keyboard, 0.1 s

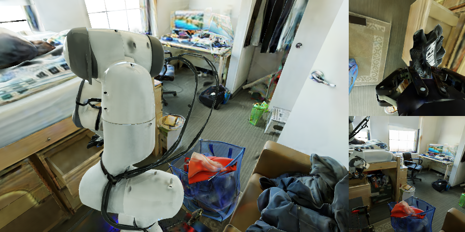R -369 676 725, -33 92 19, -83 -39 41, 35. Camera 1526, 0 59 81, 100 0 0

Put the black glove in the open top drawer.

> a26 f13 w6 e2 j1 x35
